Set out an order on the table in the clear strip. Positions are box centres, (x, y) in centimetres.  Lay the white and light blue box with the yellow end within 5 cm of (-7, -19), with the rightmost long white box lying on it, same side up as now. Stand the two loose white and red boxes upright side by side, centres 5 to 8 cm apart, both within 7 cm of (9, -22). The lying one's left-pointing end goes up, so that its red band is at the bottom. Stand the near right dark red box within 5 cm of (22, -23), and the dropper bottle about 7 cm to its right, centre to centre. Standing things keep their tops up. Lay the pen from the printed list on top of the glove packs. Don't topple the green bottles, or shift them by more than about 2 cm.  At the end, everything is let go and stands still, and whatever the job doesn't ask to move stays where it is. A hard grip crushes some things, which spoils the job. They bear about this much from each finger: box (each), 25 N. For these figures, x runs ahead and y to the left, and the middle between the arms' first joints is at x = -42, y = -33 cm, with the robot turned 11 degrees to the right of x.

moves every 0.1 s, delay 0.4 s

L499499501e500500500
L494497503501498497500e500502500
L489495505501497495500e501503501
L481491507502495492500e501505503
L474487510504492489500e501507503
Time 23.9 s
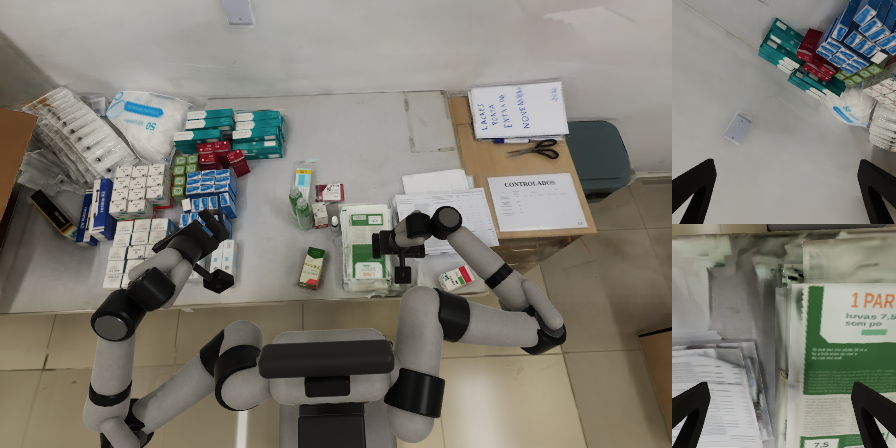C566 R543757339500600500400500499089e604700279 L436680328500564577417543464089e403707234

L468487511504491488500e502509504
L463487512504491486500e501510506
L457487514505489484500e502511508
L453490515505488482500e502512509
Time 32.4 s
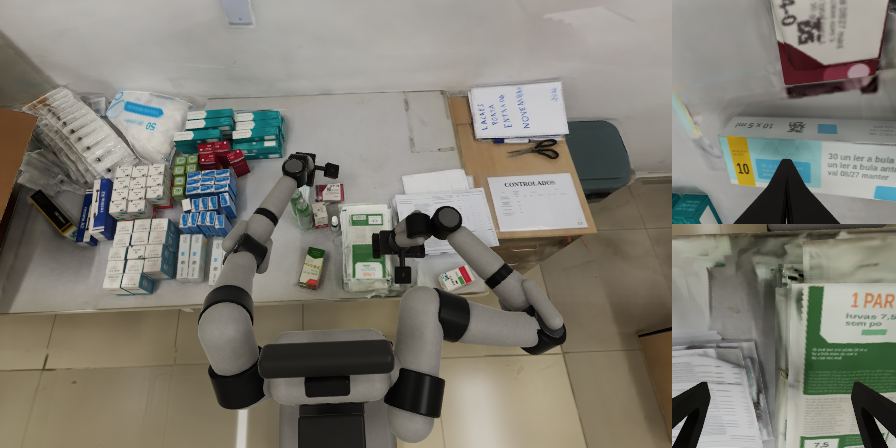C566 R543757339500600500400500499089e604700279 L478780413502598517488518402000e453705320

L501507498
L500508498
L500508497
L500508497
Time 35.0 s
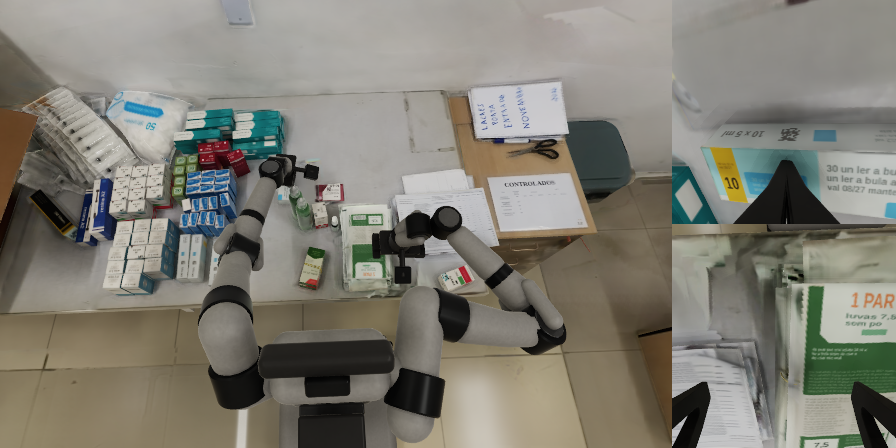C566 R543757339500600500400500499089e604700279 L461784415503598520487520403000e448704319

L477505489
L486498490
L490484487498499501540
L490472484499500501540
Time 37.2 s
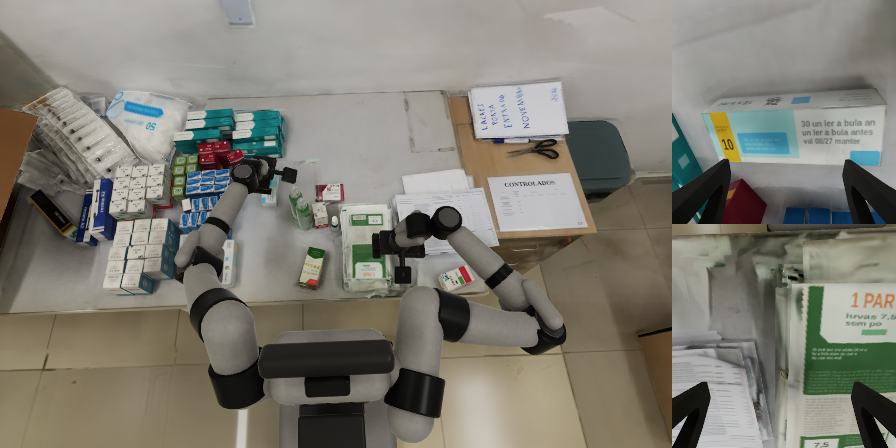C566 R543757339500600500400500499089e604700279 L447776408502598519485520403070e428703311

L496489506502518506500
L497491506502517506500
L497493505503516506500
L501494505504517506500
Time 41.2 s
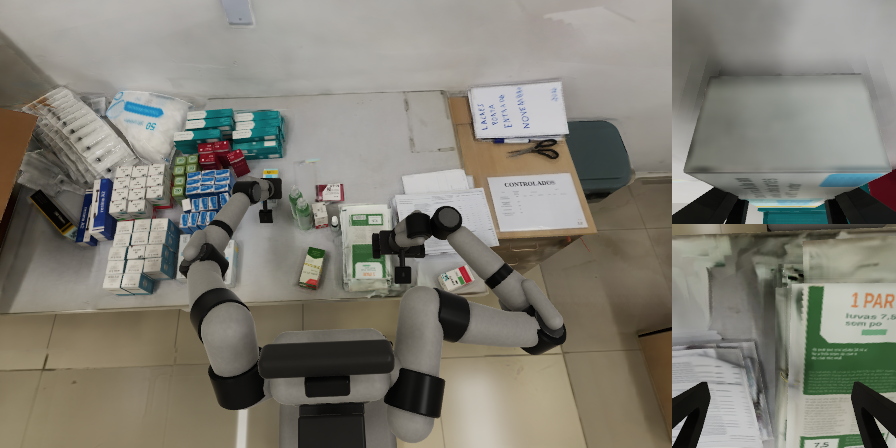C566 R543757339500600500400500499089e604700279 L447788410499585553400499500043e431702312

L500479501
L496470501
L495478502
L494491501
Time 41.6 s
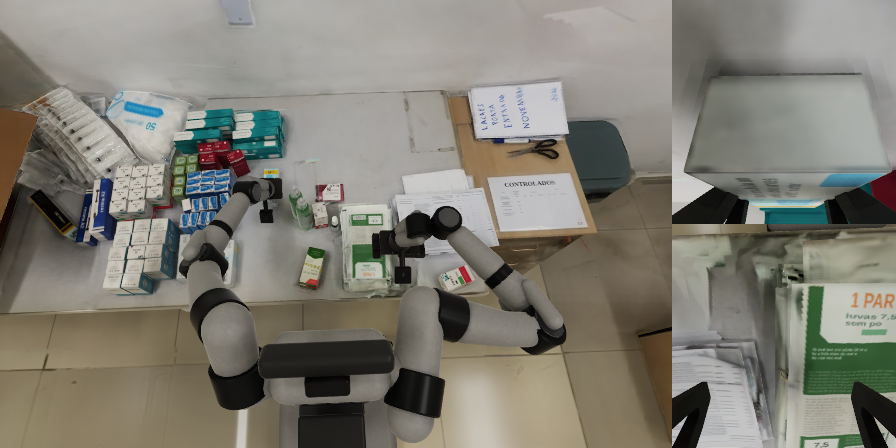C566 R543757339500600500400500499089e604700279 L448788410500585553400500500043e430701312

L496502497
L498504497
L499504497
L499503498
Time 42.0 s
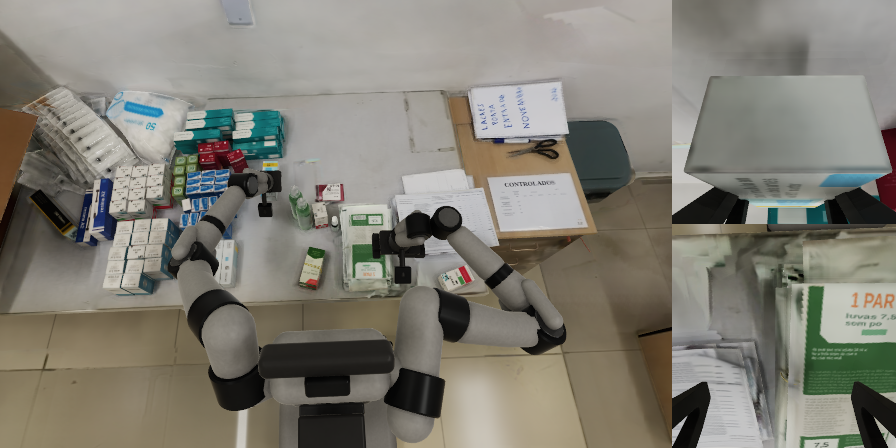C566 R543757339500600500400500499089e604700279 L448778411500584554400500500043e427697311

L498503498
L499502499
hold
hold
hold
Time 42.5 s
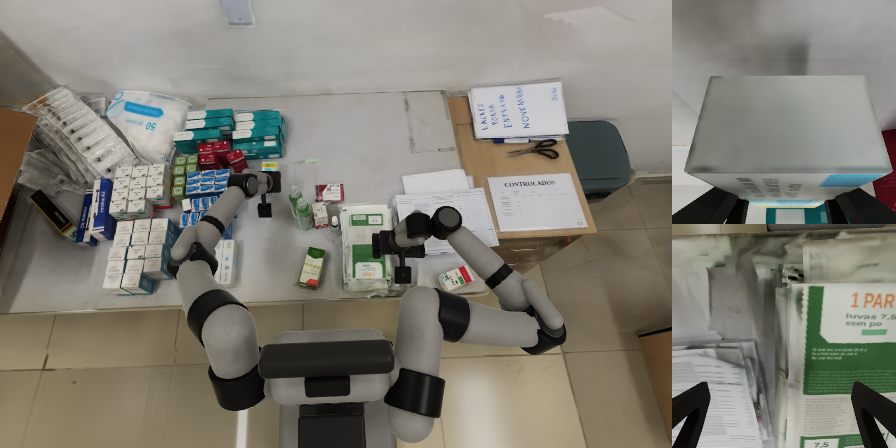C566 R543757339500600500400500499089e604700279 L448779410500584554400500500043e426697311

hold
L500496493
L499492486500498500500
L496490476500496500500
L492491470501495500500
L490495468501495500500
L489497467500494500500
L491496466500494500500
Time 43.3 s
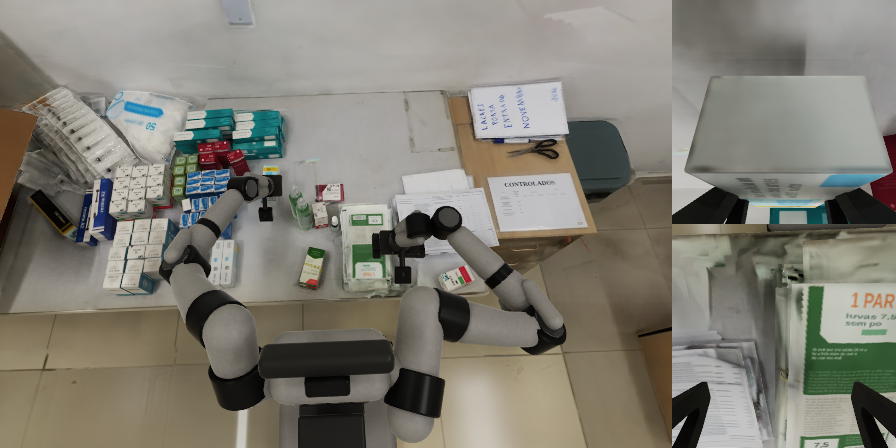C566 R543757339500600500400500499089e604700279 L449777404498585553400499498043e420695307

L494495466501495500500
L493496466501495500500
L492497465500494500500
L492497465500494500500
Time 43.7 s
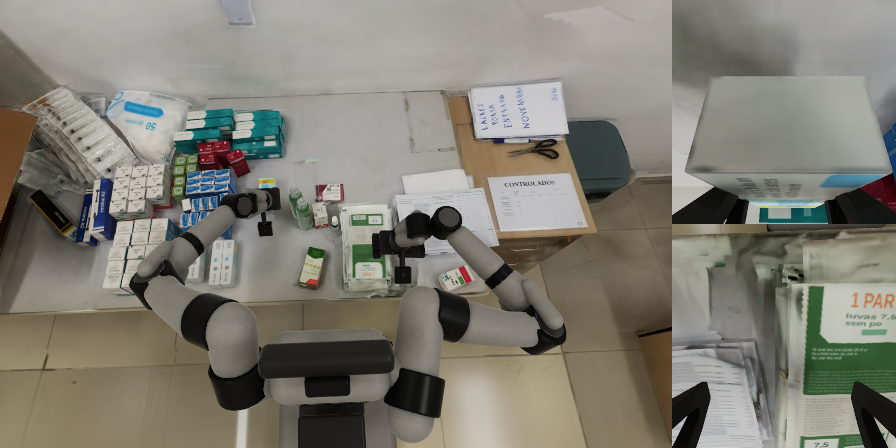C566 R543757339500600500400500499089e604700279 L448776391495585552400499492043e411692299

L494497466500494500500
L494497465500494500500
L494497465501494500500
L494498466501494500500
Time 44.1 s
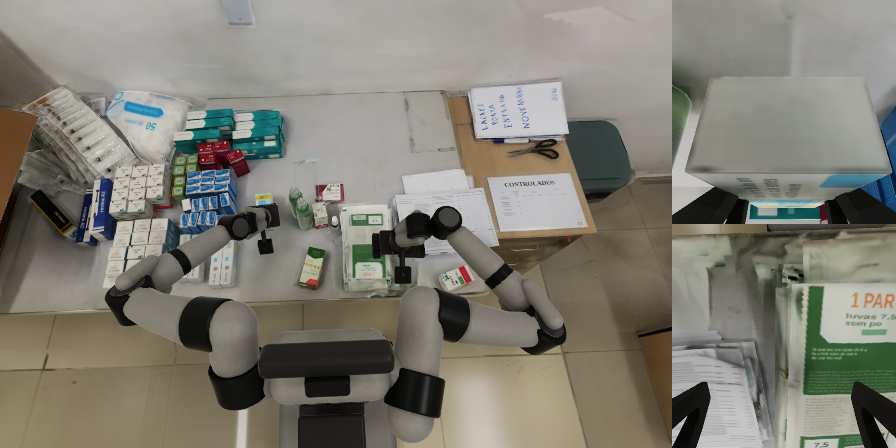C566 R543757339500600500400500499089e604700279 L447775377492585552401499486043e404686290

L494499466501495500500
L495499466501495500500
L494501466501494500500
L495503466501494500500
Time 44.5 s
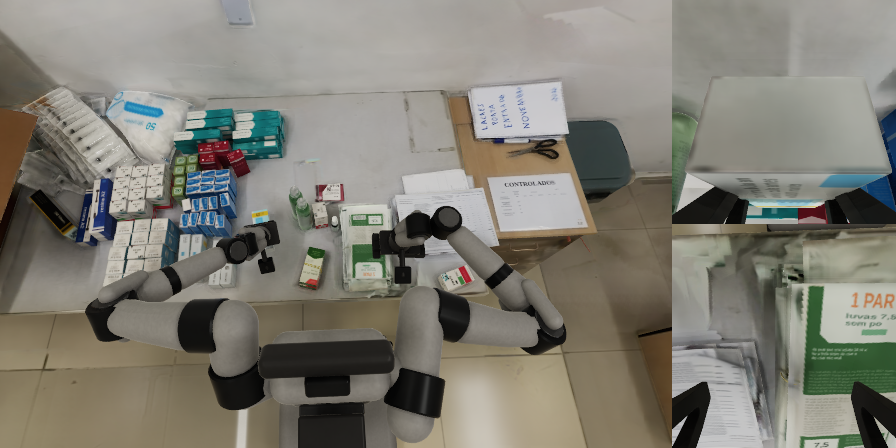C566 R543757339500600500400500499089e604700279 L446774360488585551403499477043e400681281

L495503466501494500500
L497510471500495500500
L498515479500497500500
L499515484
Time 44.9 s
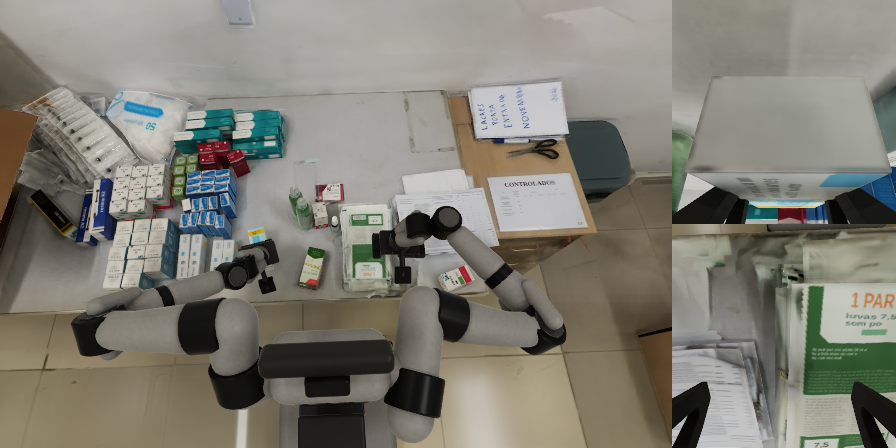C566 R543757339500600500400500499089e604700279 L446775347484585551404500471043e398678275

L499513486501498500500
L499507493
L499508499e503502506
L500508504e504503508
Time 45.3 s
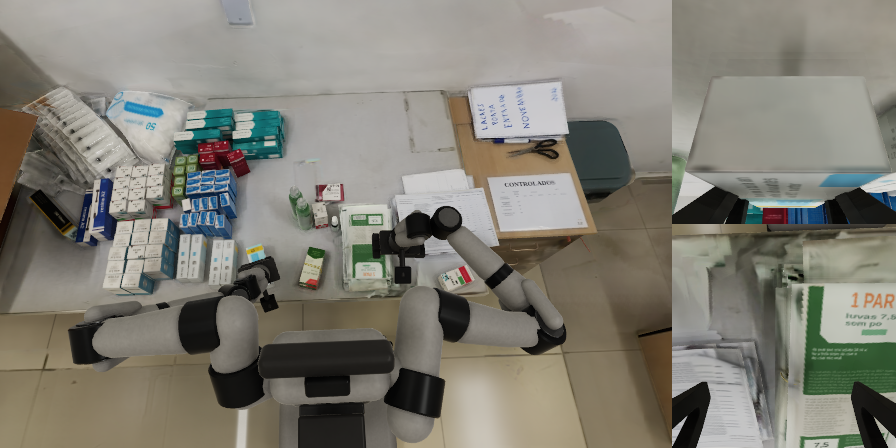C566 R543757339500600500400500499089e604700279 L446780334482585549406499467043e397679271

L501506507
L504503508
L503505506
L502505505
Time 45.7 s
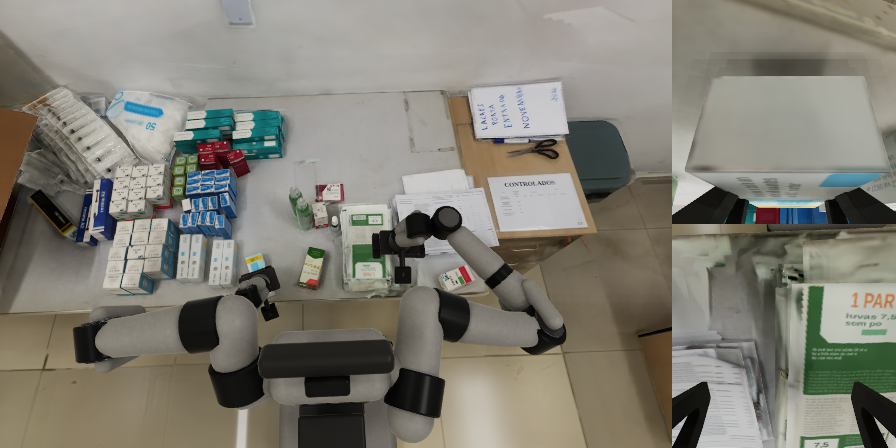C566 R543757339500600500400500499089e604700279 L444786330479585548407497465043e397681272

L502505505
L503503506
L503502505
L502501503
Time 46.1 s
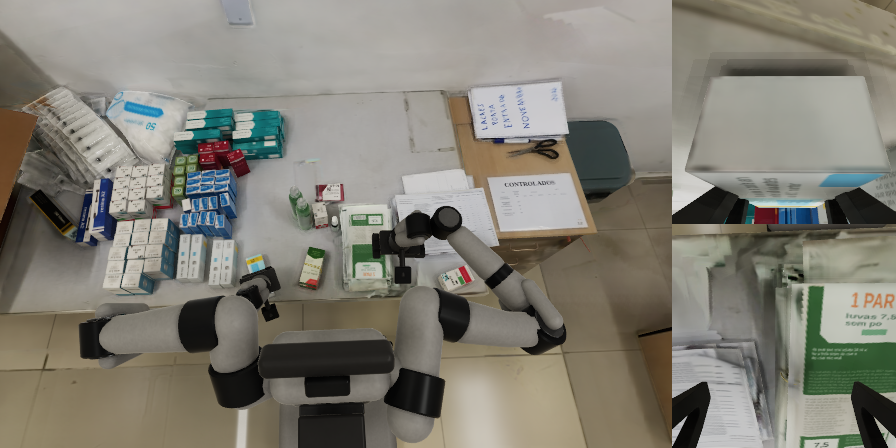C566 R543757339500600500400500499089e604700279 L444787331479585548407497464043e398683273

L502501502
L502501502
L502501502
L502501502
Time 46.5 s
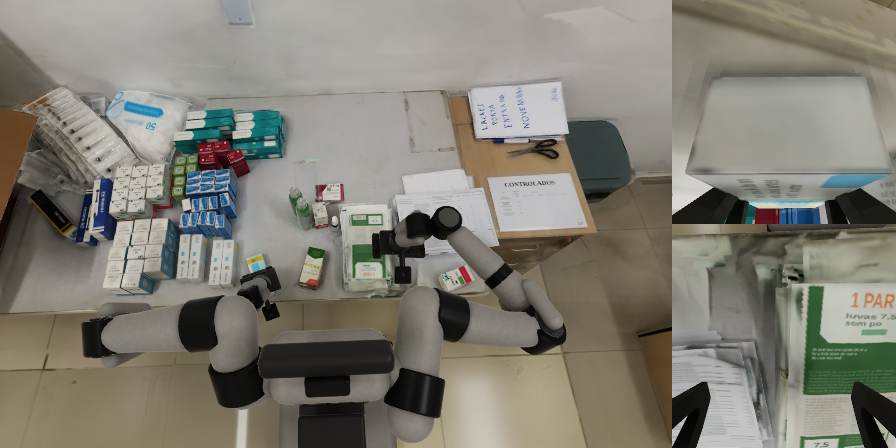C566 R543757339500600500400500499089e604700279 L444788332479585549407498464043e398684274

L501501502
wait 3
L501501501500500499518
L501501500500500499518
L501500501500500500511
L501498502
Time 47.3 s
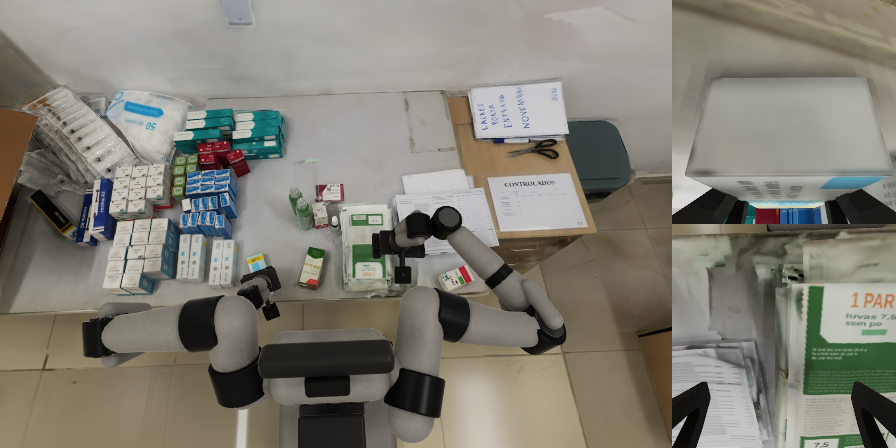C566 R543757339500600500400500499089e604700279 L445788332480585549407499464043e398684274

L500498502
hold
L500492499
L501485496
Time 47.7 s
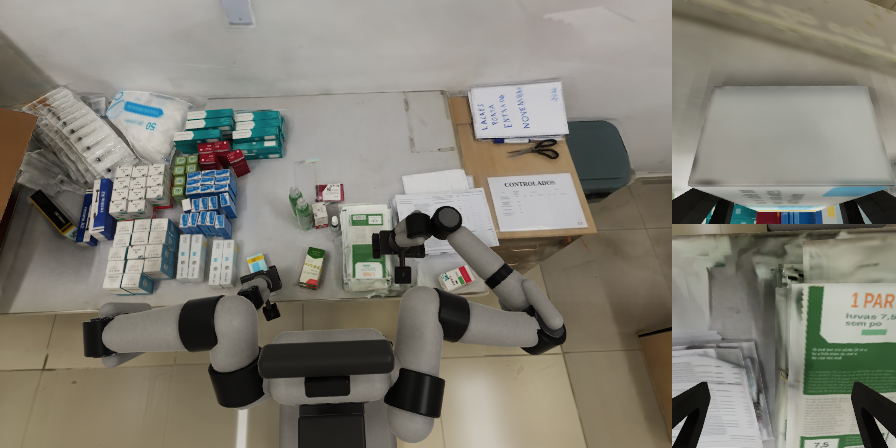C566 R543757339500600500400500499089e604700279 L445789332481585549406499465060e398685274

L499468493499501500492
L495458490497502500492
L481458500494506499469
L471464508490509498474
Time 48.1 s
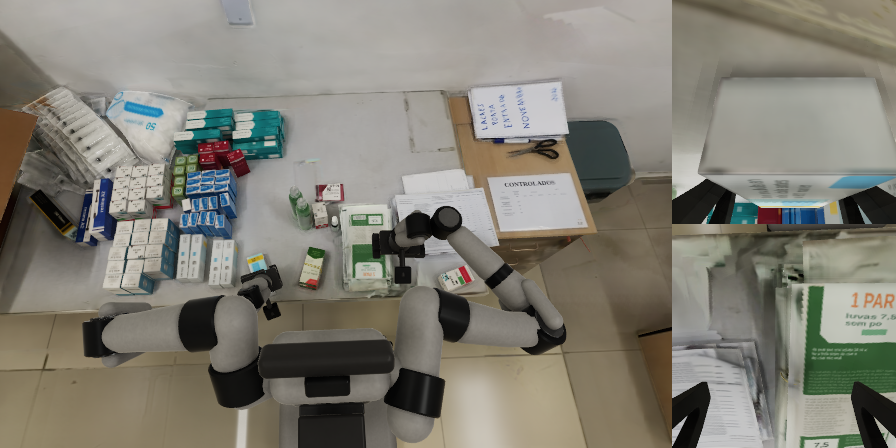C566 R543757339500600500400500499089e604700279 L446787332481585550406500465060e398683273

L462473516490509499466
L464481517490509499480
L475492507492506499493
L478496508493506499500
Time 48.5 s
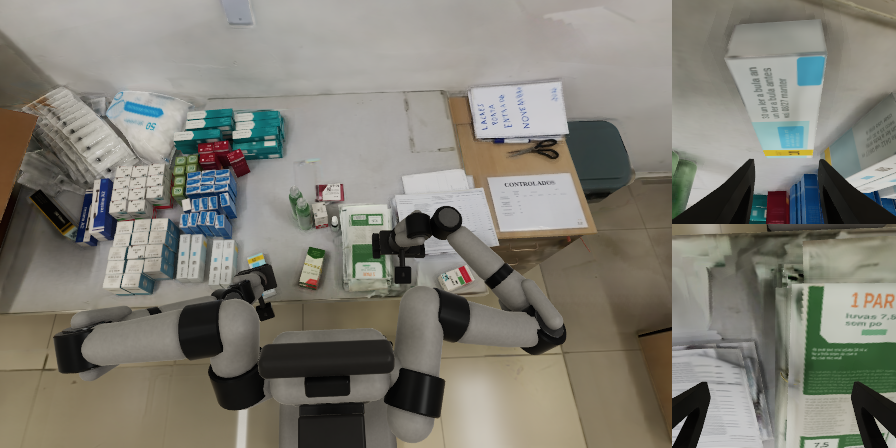C566 R543757339500600500400500499089e604700279 L442772330489590541404500474024e397668266

L477500509490508499500
L475499514493506500500
L488504509495505499500
L494510504495505499500
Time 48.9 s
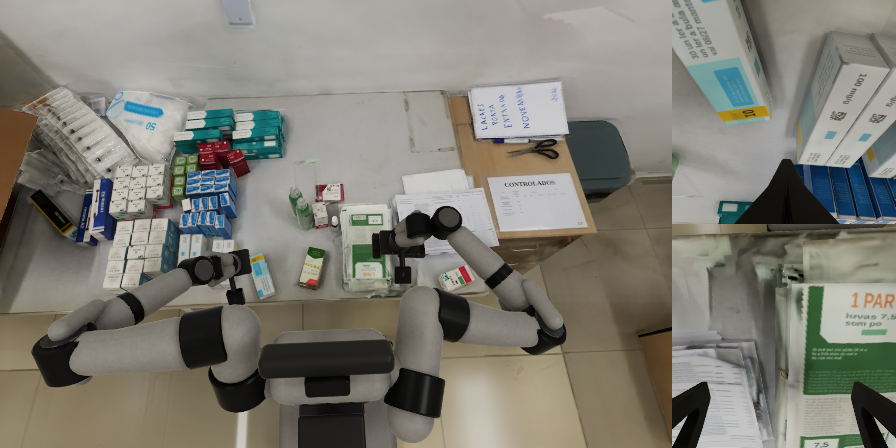C566 R543757339500600500400500499089e604700279 L431767334494594532401500483000e398661264

L494511503496504499500
L495509503497503499500
L497509501497502500500e503503509
L497508501497502500500e503502509
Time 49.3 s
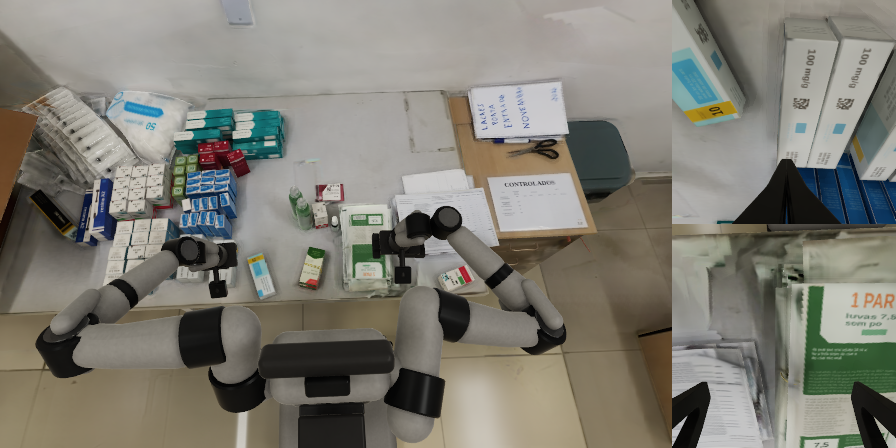C566 R543757339500600500400500499089e604700279 L422768338497597523400499492000e398662268

L498504503498503500500
L497502506
L496504504499502500500
L498503501
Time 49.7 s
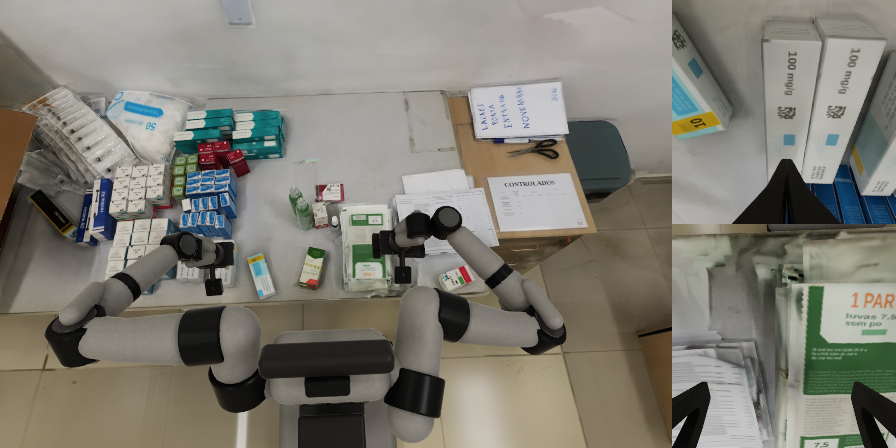C566 R543757339500600500400500499089e604700279 L420771339499598519400500494000e398665271

L499502499
L501502497
L501502498
L500501498
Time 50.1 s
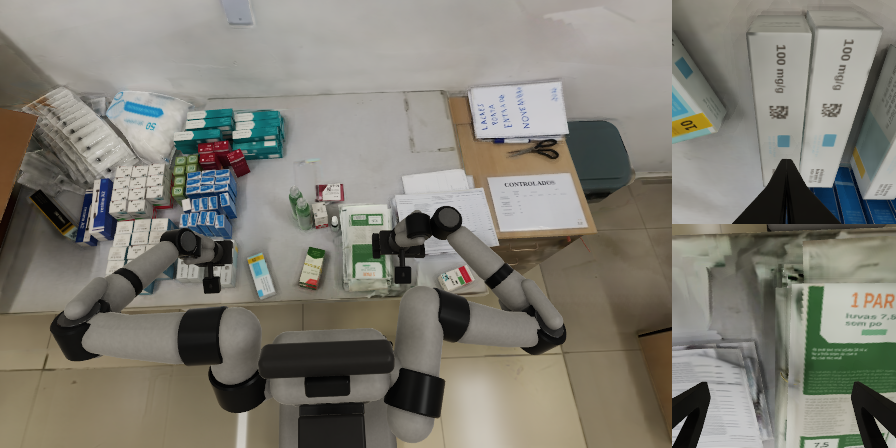C566 R543757339500600500400500499089e604700279 L419772341499598518400500496000e398666274

L501501498
L500501498
hold
L500503497
L500505496
L501505497
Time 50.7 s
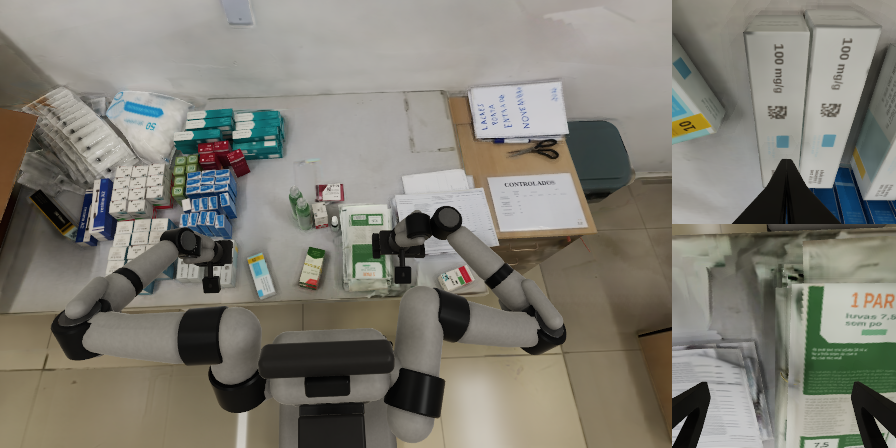C566 R543757339500600500400500499089e604700279 L419773341499598518400500497000e398666274

L500506497
L500507498
L501506498
L501506499
L500507501
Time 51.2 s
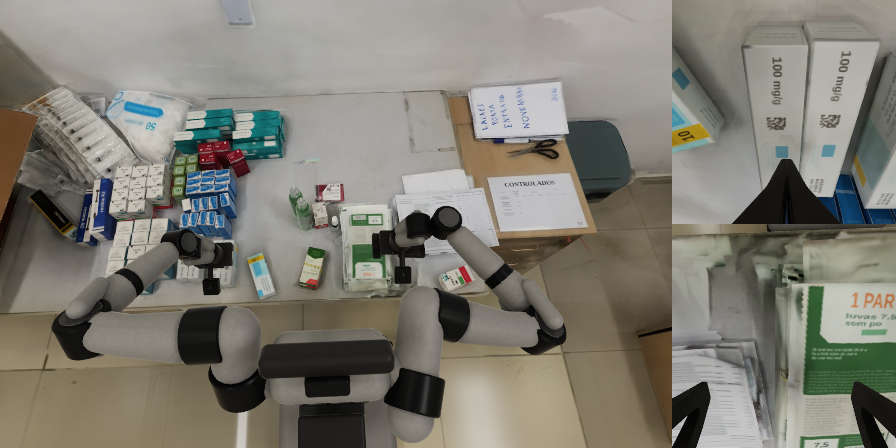C566 R543757339500600500400500499089e604700279 L419774340499599517400500497000e398667274

L500506501
L500505501
L500505502
L500506502
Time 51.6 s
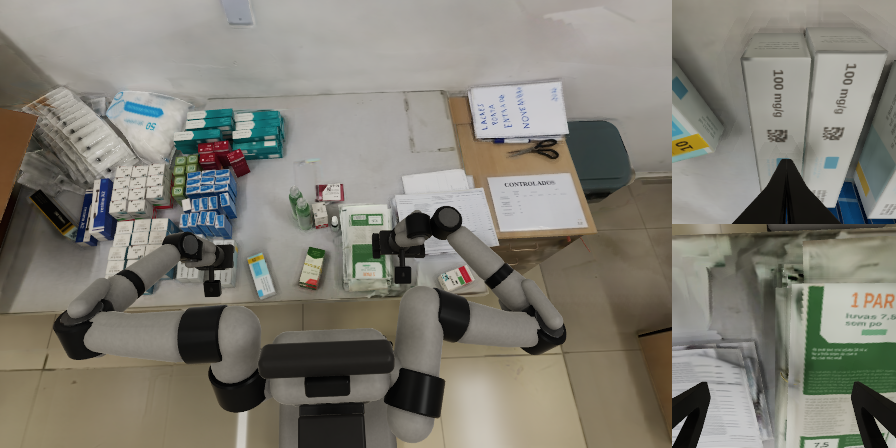C566 R543757339500600500400500499089e604700279 L419776339499599517400500497000e398668274

L501507501
L500506501
L500506502
L500500500
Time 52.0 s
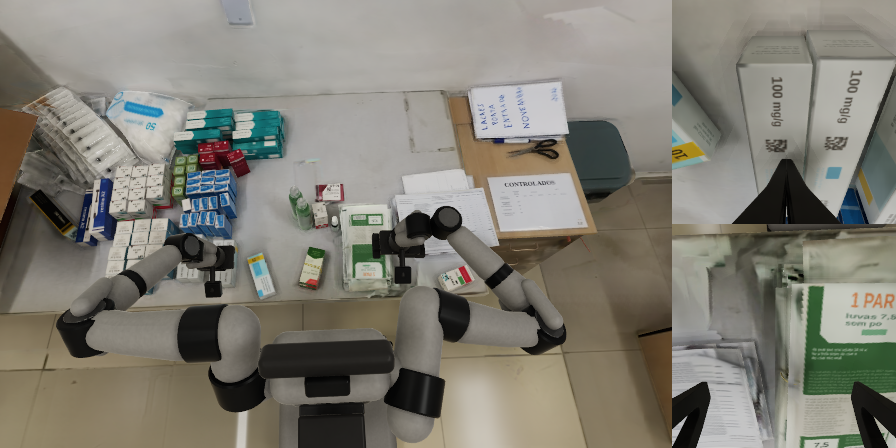C566 R543757339500600500400500499089e604700279 L419778339499599517400500497000e398669275

hold
L500499500
L499499500
hold
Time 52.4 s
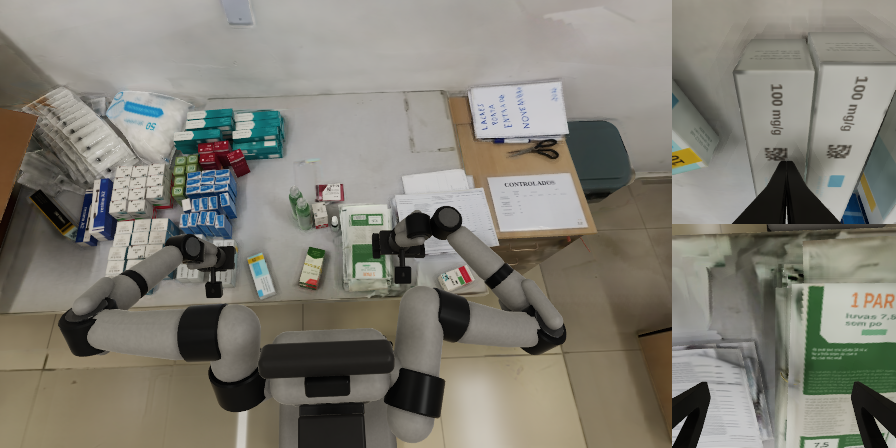C566 R543757339500600500400500499089e604700279 L419780339500599517400500497000e398670275

L500500500
L500501500
L502501496
L505501491
L510501483
L510501479
L510501477
L508501479
L504501485
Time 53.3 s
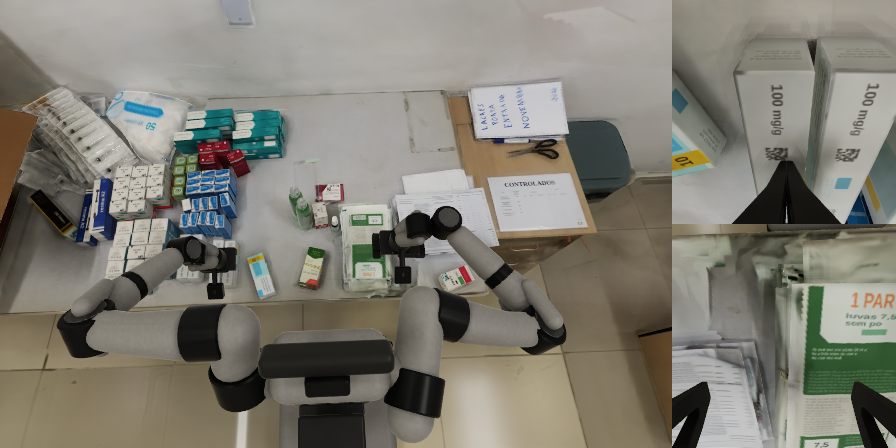C566 R543757339500600500400500499089e604700279 L422780337500598518400501498000e398669274

L500495493
L498489496
L498482500499500501540
L498477504500500501540
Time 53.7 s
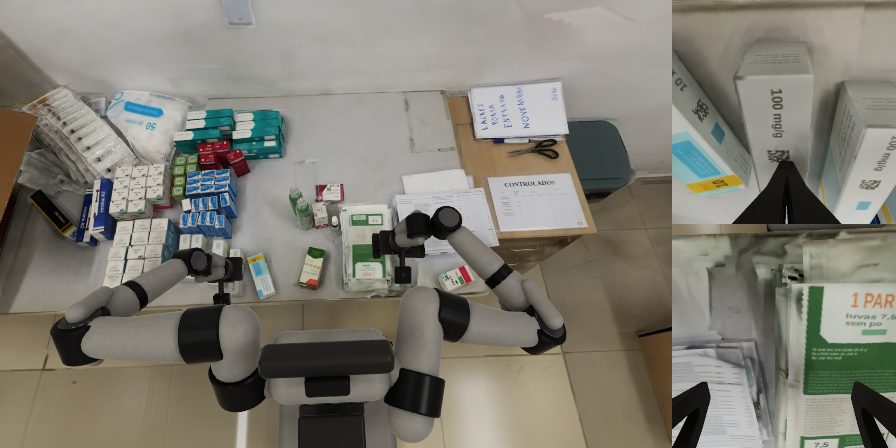C566 R543757339500600500400500499089e604700279 L426780330501598518400501498000e398667271

L498484505501500501526
L497492504501499501507
L497498500
L497499500
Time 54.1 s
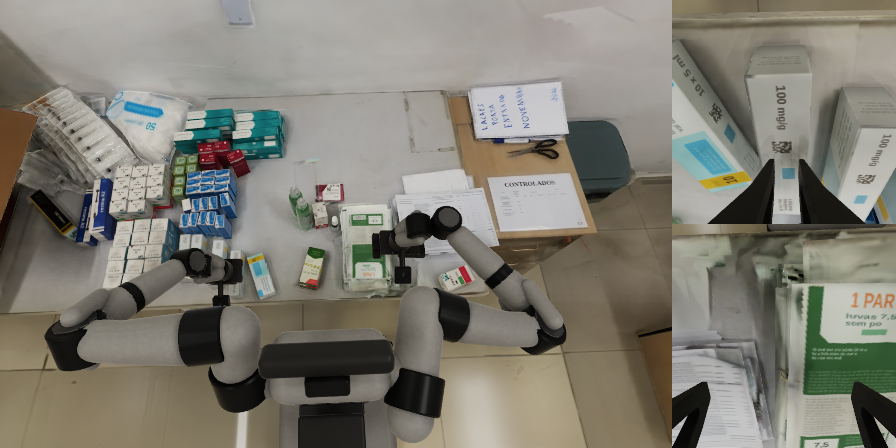C566 R543757339500600500400500499089e604700279 L427776329501599516400501498024e398665269

L497499500
L498499500
hold
hold
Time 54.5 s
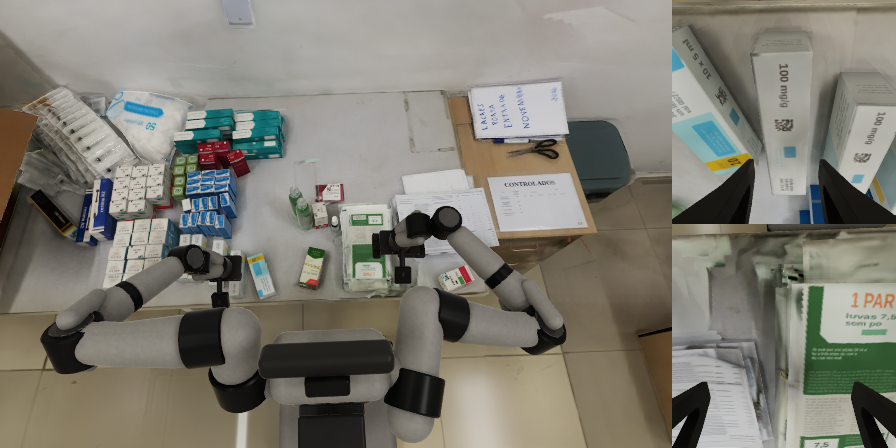C566 R543757339500600500400500499089e604700279 L427773330501599517400502498040e398663268

hold
L501503502500499501505
L502507504501498501505
L502518506501498501506
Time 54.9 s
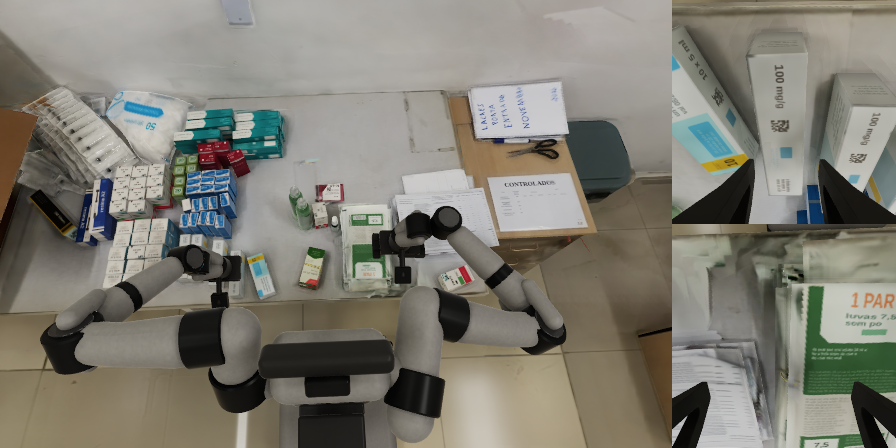C566 R543757339500600500400500499089e604700279 L426773330500599517400501497040e398663269

L504528506
L502528504
L502523503
L501512504501499499495
L501505502501499499495
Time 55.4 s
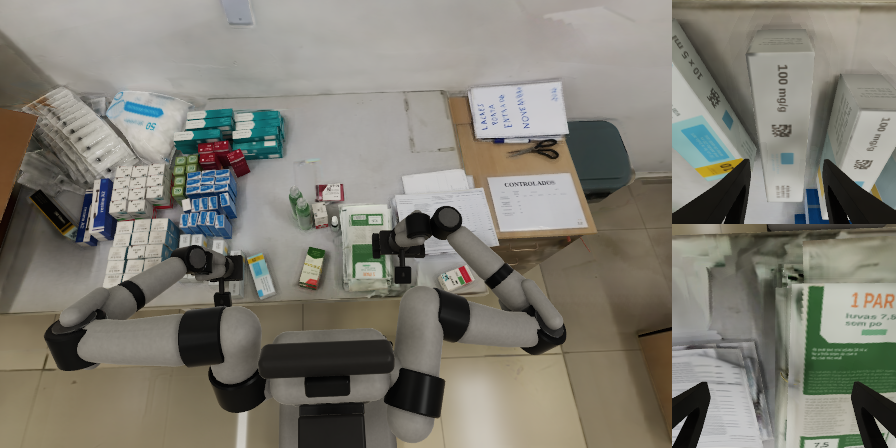C566 R543757339500600500400500499089e604700279 L426778331498599517400499495046e398666271

L501501503501500500494
L501501502500500500494
L502501502500500499494
L501501502501500499494
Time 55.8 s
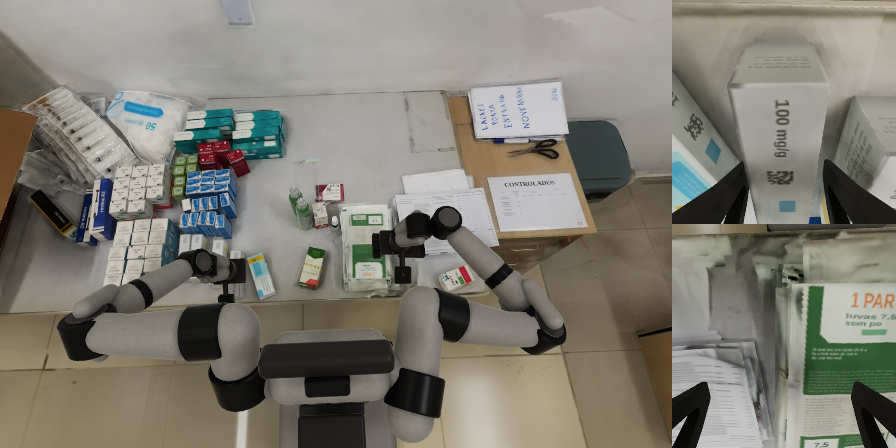C566 R543757339500600500400500499089e604700279 L426784331498599516400499494044e398670274

L500501501500500500494
L500501500500500500494
L500501500500500500494
L500500500500500500494
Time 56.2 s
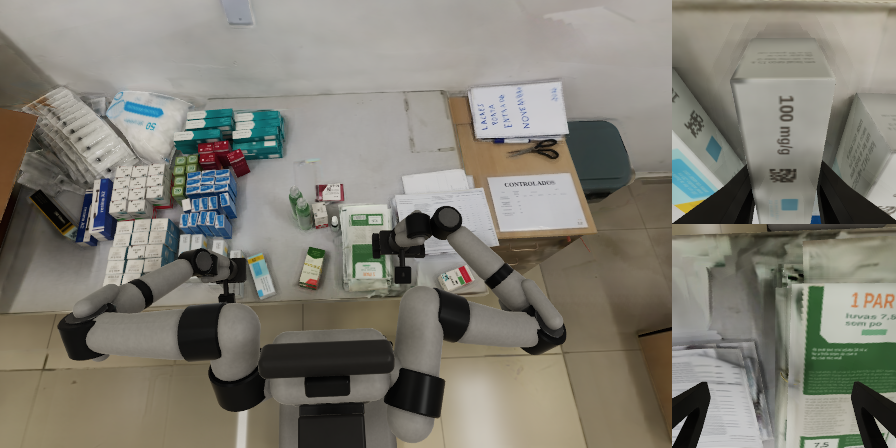C566 R543757339500600500400500499089e604700279 L426784332498599517400499494034e398671274

L500500500500500500494
L500500499500500500494
L500500500500500500495
L500500500500500500507
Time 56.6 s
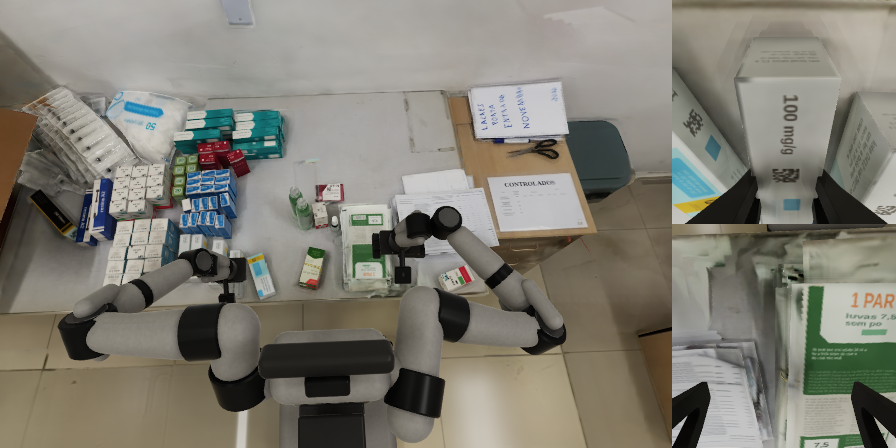C566 R543757339500600500400500499089e604700279 L426784332498599517400499494028e398671274

L500495500
L500489500
L500476500
L500465500
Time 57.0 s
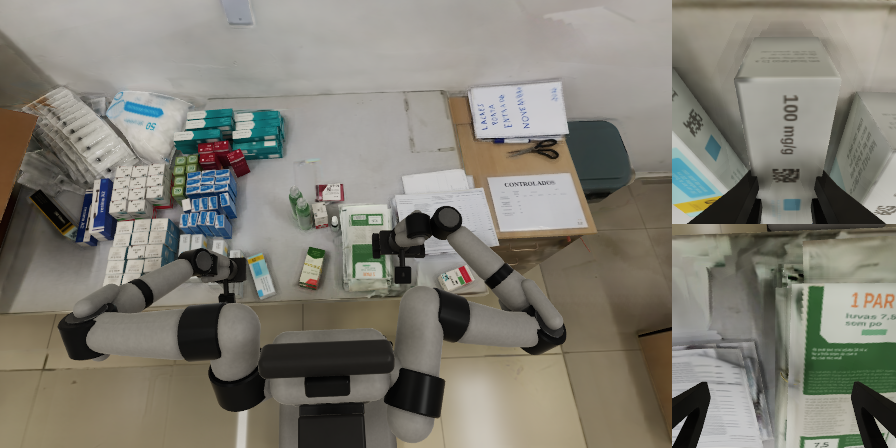C566 R543757339500600500400500499089e604700279 L426784332498599517400499494027e398670274

L498475502
L496490501
L498498498
L499499498
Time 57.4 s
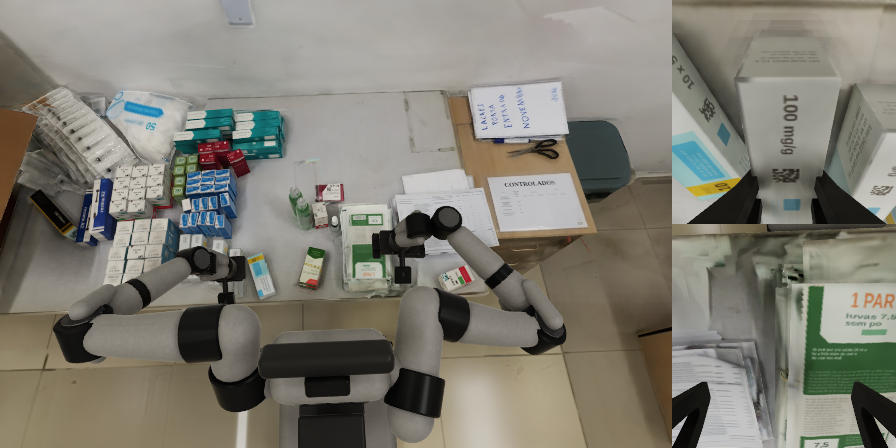C566 R543757339500600500400500499089e604700279 L427779332499599517400500494027e398668272

L499499498
L499498498
L500499499
L500499499
hold
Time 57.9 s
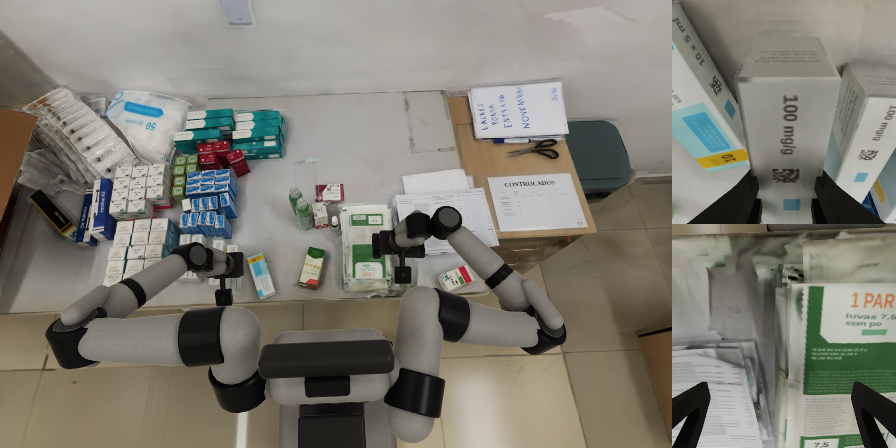C566 R543757339500600500400500499089e604700279 L427775333499598518400500494027e398665270

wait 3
L502493501
L503487500500498500500
L514478501501493500500
L523473500501488500500
L533480500501486499500
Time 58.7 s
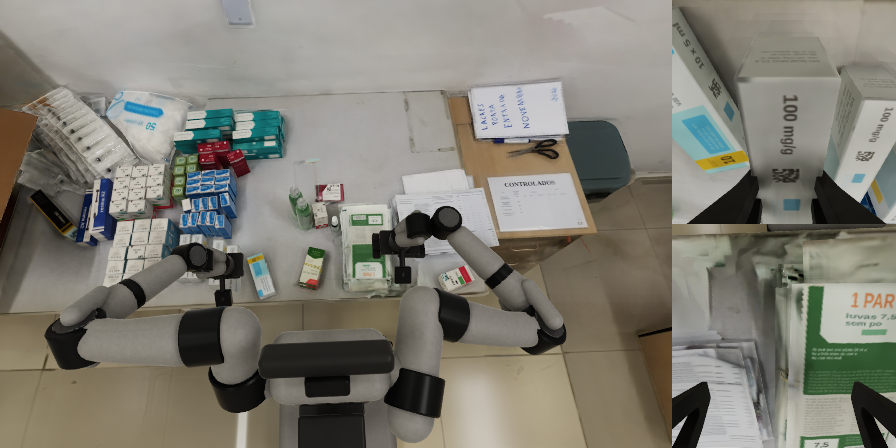C566 R543757339500600500400500499089e604700279 L427774332498599517400499494027e398664269

L532490500501485500500
L522498498500490500500
L518510500500495499500
L511518502500495500500
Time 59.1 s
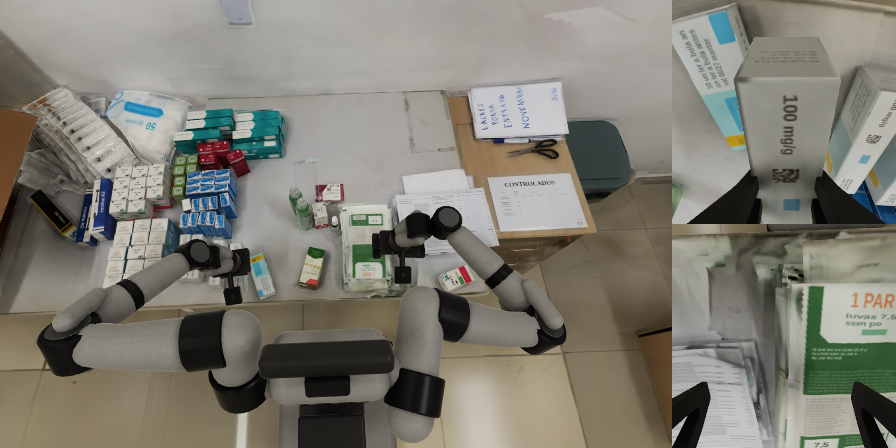C566 R543757339500600500400500499089e604700279 L436764332496598517402500479027e398661268

L512522498499496500500
L509519497499497500500
L505513500
L502511501
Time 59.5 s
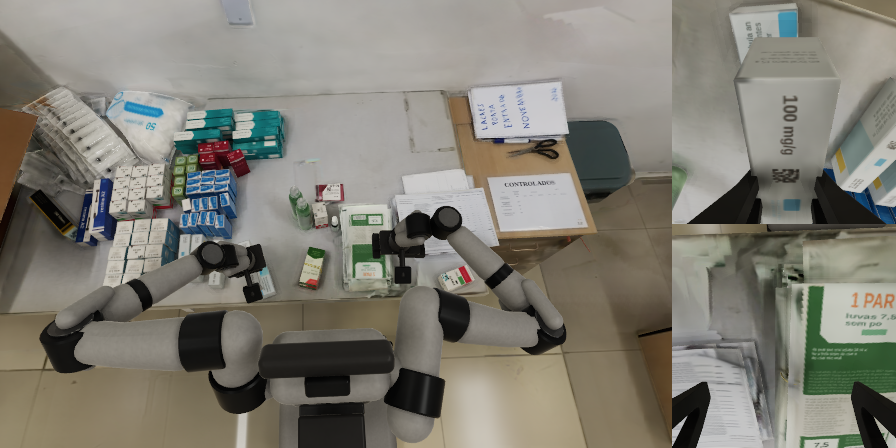C566 R543757339500600500400500499089e604700279 L443766332494598517405500468027e399663270

L499511501
L499511500
L500511500
L501511501
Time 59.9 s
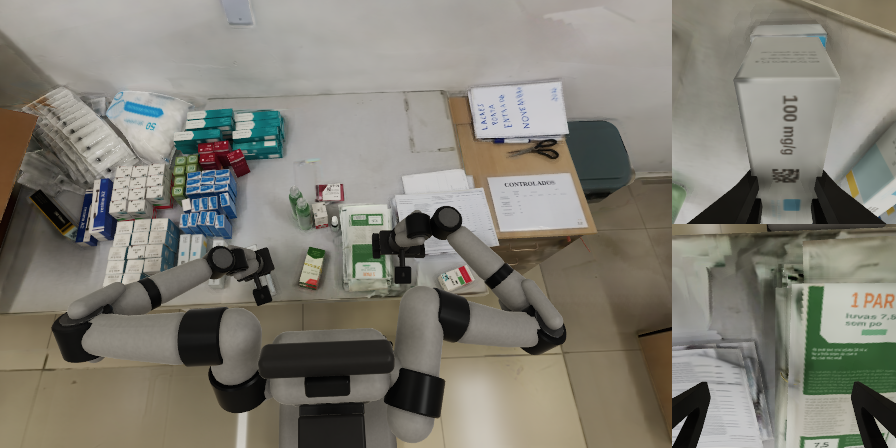C566 R543757339500600500400500499089e604700279 L446771331494599516406500466027e399667273

L501511501
L501508501
L501505501
L501503502
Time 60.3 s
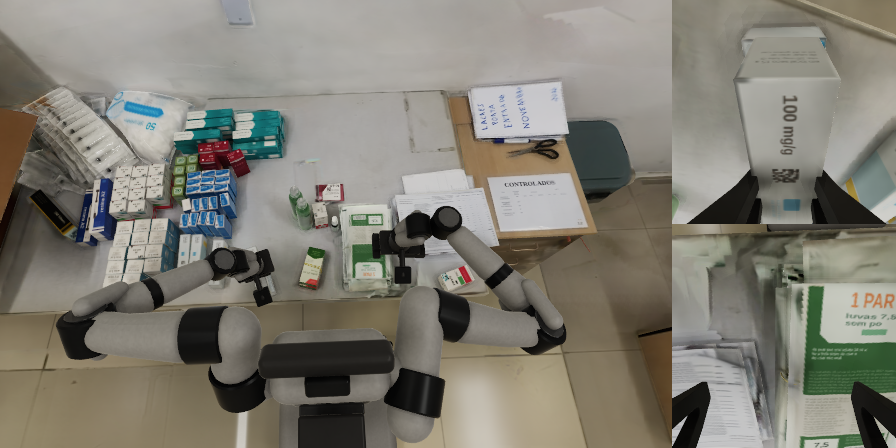C566 R543757339500600500400500499089e604700279 L445774331493599515406499466027e399668274

L502503502
L502503502
L502503502
hold
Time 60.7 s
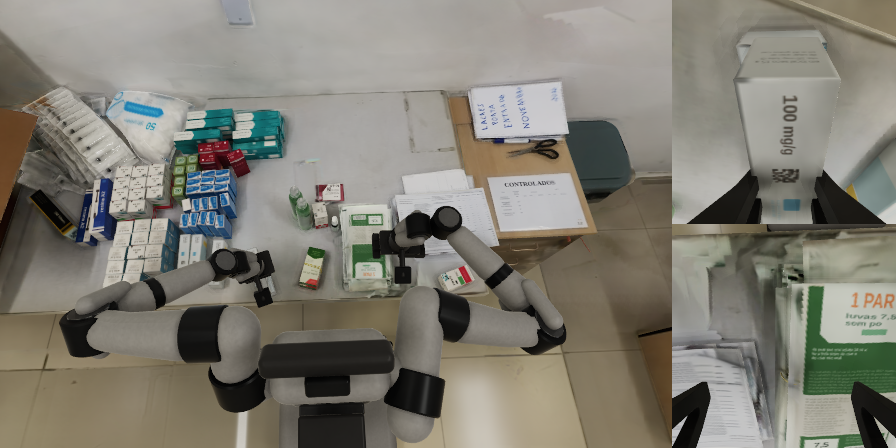C566 R543757339500600500400500499089e604700279 L445776331493599515406498466027e399670275

hold
hold
hold
L500500499500500500519
L500500499500500500519
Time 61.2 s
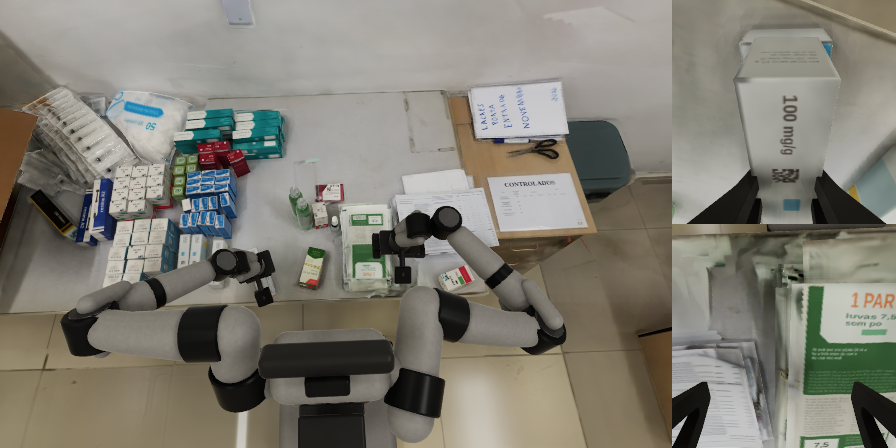C566 R543757339500600500400500499089e604700279 L446777332493599515406499465027e399670275

L500500500500500500512
hold
hold
hold
hold
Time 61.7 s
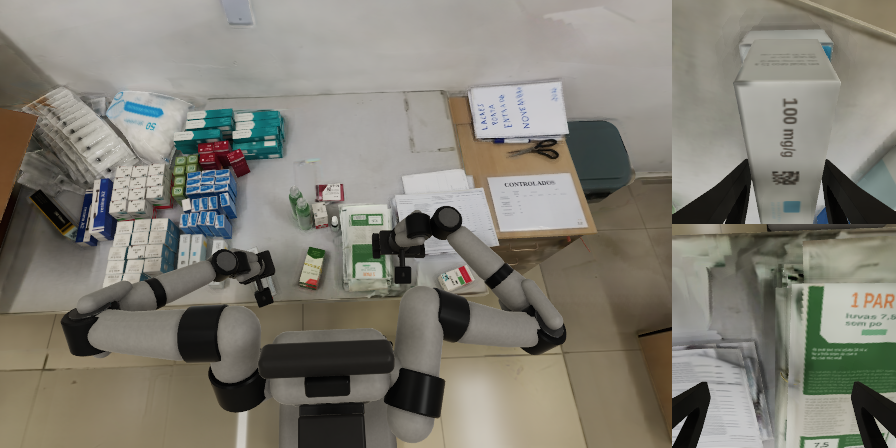C566 R543757339500600500400500499089e604700279 L446777331493599515406499465045e399670275

L500490499
L500481499
L498466508502499501500
L495457515503499502500
L491464527505499504508
L490477533505499504508
L490487532504499504505
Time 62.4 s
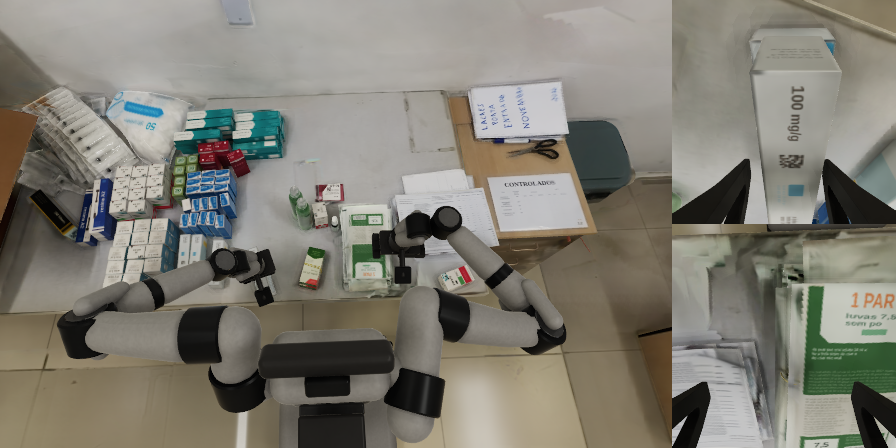C566 R543757339500600500400500499089e604700279 L446773331494599516406500465045e399668274

L495493520502500503500
L496492522503500503507
L494492528504500504506
L491490536506499504500
